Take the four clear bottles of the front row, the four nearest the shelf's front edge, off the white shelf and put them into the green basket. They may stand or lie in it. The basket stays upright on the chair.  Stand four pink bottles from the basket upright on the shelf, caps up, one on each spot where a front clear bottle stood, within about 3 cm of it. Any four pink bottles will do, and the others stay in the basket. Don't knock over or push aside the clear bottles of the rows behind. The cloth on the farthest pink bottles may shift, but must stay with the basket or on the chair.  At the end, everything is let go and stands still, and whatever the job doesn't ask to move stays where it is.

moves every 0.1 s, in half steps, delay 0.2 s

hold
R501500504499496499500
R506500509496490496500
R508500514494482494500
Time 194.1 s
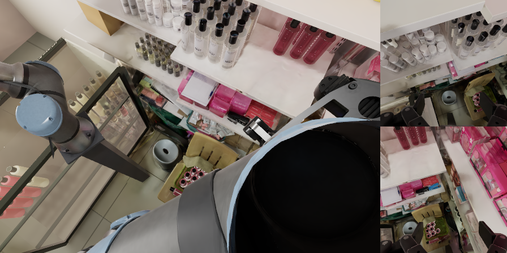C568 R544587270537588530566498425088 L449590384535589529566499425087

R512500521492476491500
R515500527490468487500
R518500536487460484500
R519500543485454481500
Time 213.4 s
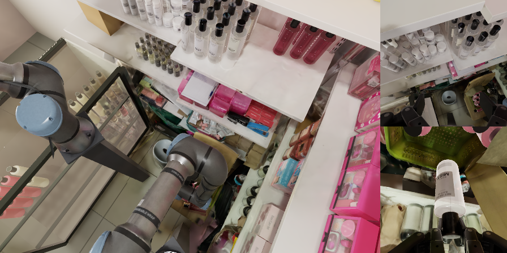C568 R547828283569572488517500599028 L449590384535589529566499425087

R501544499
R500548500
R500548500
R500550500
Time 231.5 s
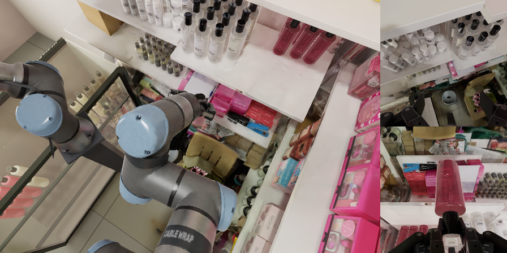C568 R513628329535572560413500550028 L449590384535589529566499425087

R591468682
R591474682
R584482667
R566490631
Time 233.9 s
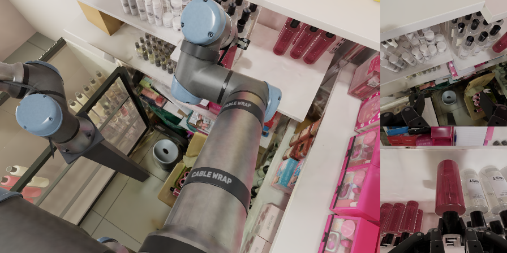C568 R535622373535572560413500550028 L449590384535589529566499425087

R517514529
R512522521
R508526514
R505526511
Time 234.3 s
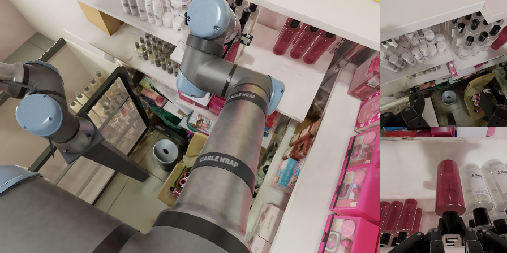C568 R537623377535572560413500550028 L449590384535589529566499425087

R503522506
R501516504
R501512501500500500516
R500508500500500500516
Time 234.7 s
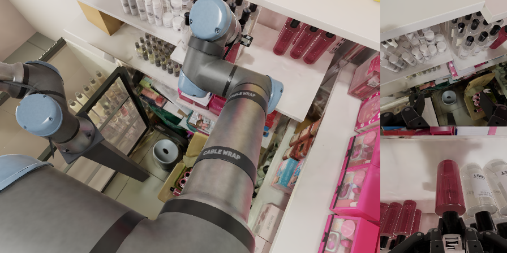C568 R538626379535572560413500550028 L449590384535589529566499425087

R500506500500500500516
R500504500500500500516
R500504500500500500516
R500504500
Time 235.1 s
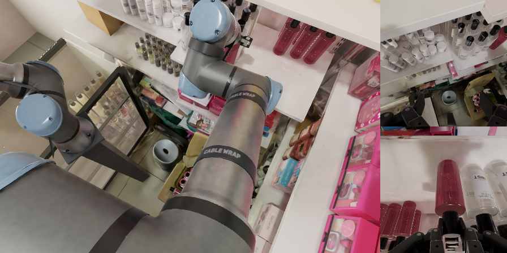C568 R538627379535572560413500550044 L449590384535589529566499425087

R496494493
R492484486
R488474479
R483464474
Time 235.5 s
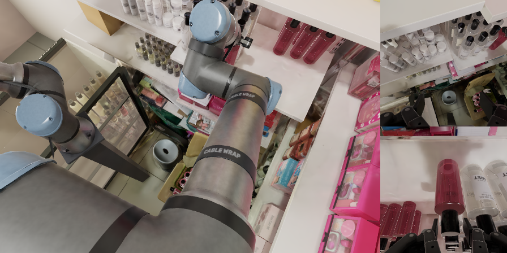C568 R538627378535572560413500550044 L449590384535589529566499425087

R483462471
R482460470
R481460471
R481458471
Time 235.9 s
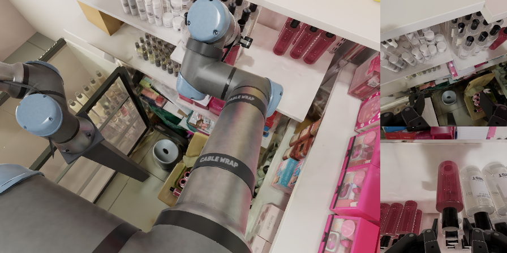C568 R537624375535572560413500550044 L449590384535589529566499425087

R483466477
R485466476
R483464474
R482462473
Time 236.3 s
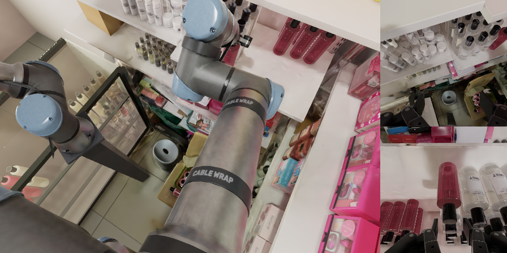C568 R535619372535572560413500550044 L449590384535589529566499425087

R485468479
R489476483
R493484490
R494490494
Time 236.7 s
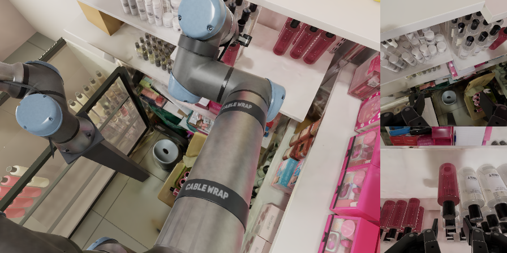C568 R533616369535572560413500550044 L449590384535589529566499425087

R497492497
R497494497
R497494500
R497496500
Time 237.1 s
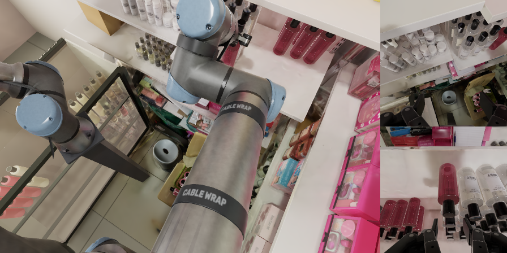C568 R533615369535572560413500550044 L449590384535589529566499425087

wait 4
R496504510
R488508520
R483512528
R478516535
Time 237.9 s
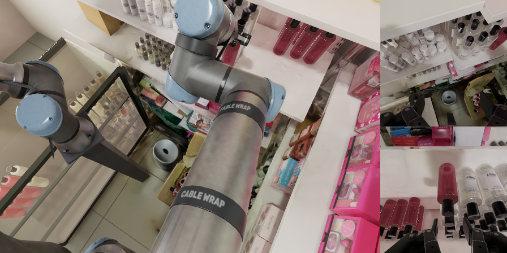C568 R532614369535572560413500550044 L449590384535589529566499425087

R475516538
R474518539
R474518539
R474518539
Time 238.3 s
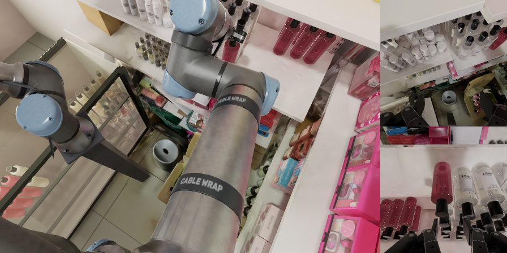C568 R529616373535572560413500550044 L449590384535589529566499425087

R478514532
R481516532
R481518532
R484518529
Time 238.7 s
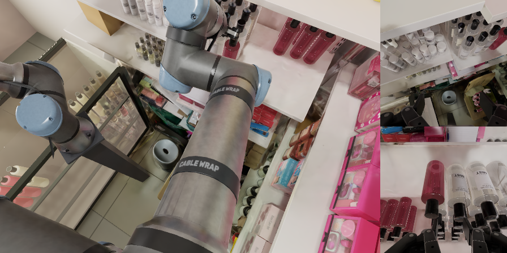C568 R526617377535572560413500550044 L449590384535589529566499425087

R488522531
R494526534
R497526531
R504530530
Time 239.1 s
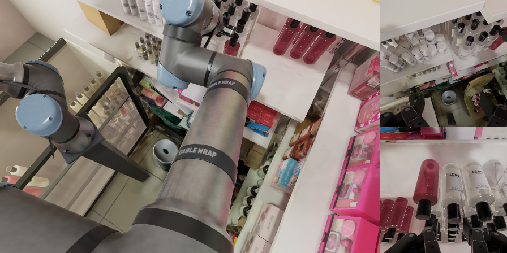C568 R524619381535572560413500550044 L449590384535589529566499425087

R508532528
R512536530
R514534528
R512532524
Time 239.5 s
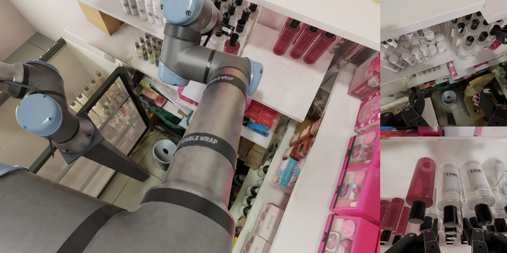C568 R525622385535572560413500550044 L449590384535589529566499425087

R512528521
R510522516
R508516511
R507512507500498500460
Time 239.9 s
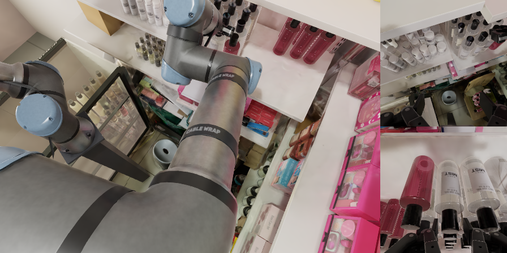C568 R526626388535572560413500550044 L449590384535589529566499425087

R506508503500500500460
R504506501500500500460
R503506500
R503504500499500501467
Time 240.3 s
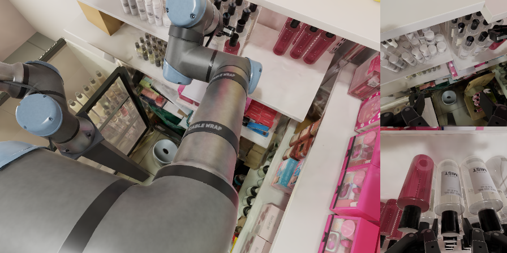C568 R526626388535572560413500550033 L449590384535589529566499425087

R503504500499500501473
R497496491499500501473
R493486484499500501473
R488478479
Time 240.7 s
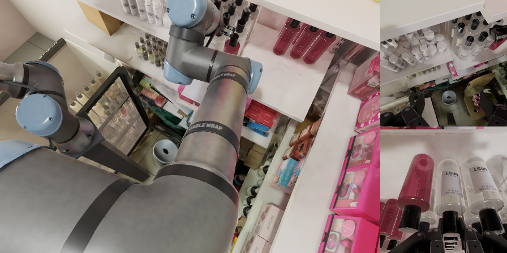C568 R527626389535572560413500550028 L449590384535589529566499425087

R485470473
R482460470
R479458470
R479456470
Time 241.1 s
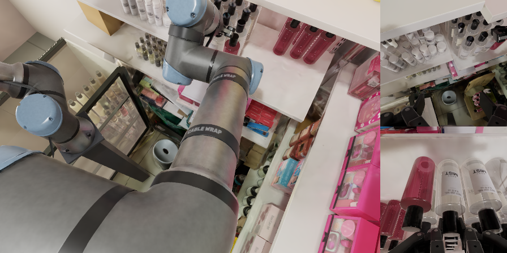C568 R526625386534572560413500550028 L449590384535589529566499425087

R482464476
R486474483
R490482490
R493488493
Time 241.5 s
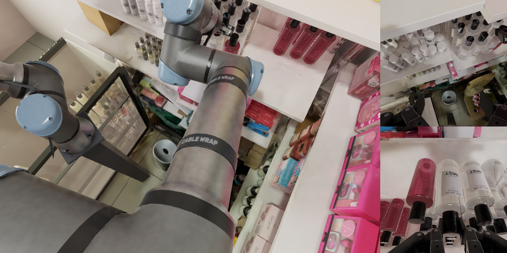C568 R524621383534572560413500550028 L449590384535589529566499425087

R494490497
R494492497
R496494499
R497496500
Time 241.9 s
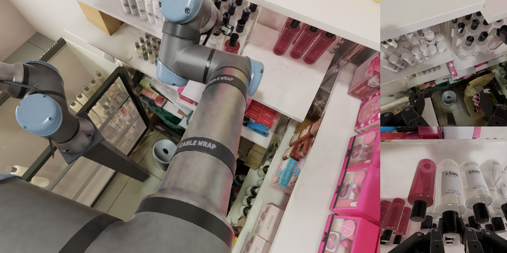C568 R523620382534572560413500550028 L449590384535589529566499425087

R499498499
hold
hold
hold
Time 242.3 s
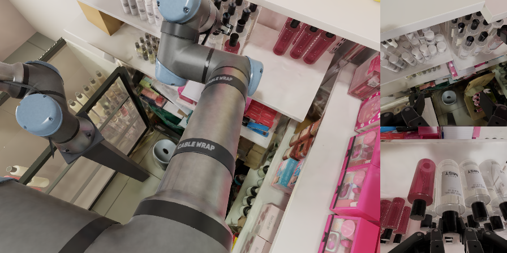C568 R523619382534572560413500550028 L449590384535589529566499425087

hold
R500500492
R495500466
R488502428
R480506382
R471514338
R460524301
R452538276
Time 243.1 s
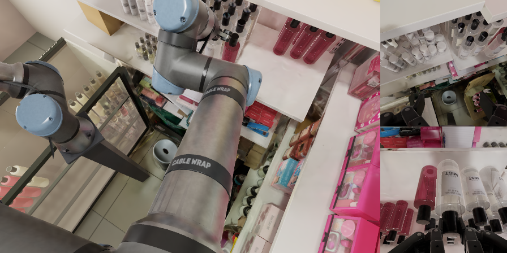C568 R521620372534572560413500550028 L449590384535589529566499425087

R444552264
R441562267
R442568283
R449564315
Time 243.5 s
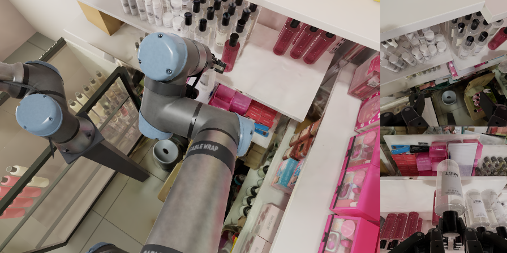C568 R515624345534572560413500550028 L449590384535589529566499425087

R460552361
R473536409
R485522447
R493512473
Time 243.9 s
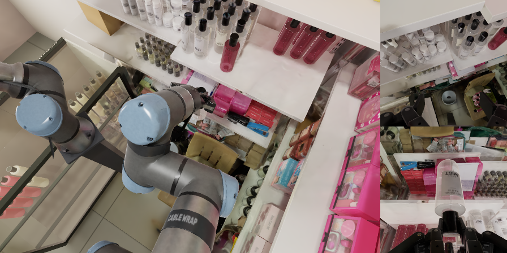C568 R509631324534572560413500550028 L449590384535589529566499425087

R497506489
R500504494
hold
hold
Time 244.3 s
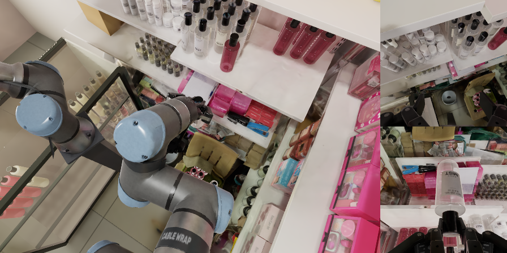C568 R508632321534572560413500550028 L449590384535589529566499425087

hold
R503502503
R507510510499504501490
R514526517499508504490
R525546529496516507490
R536566537496522510490
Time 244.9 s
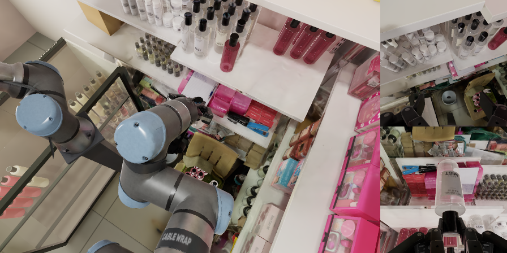C568 R509633321534572560414500550027 L449590384535589529566499425087

R545590546494528511490
R553616555493534513490
R559640557491540514490
R563666559490546515490
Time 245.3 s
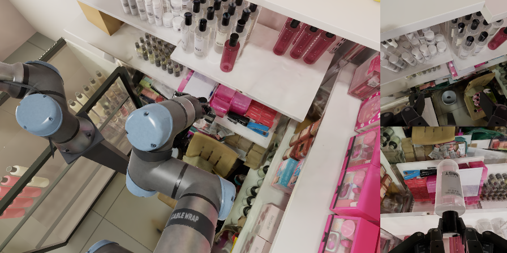C568 R513642326537575555419497558027 L449590384535589529566499425087

R566692556490552515490
R566718550488556514490
R564742541489558511490
R560764525489562508490
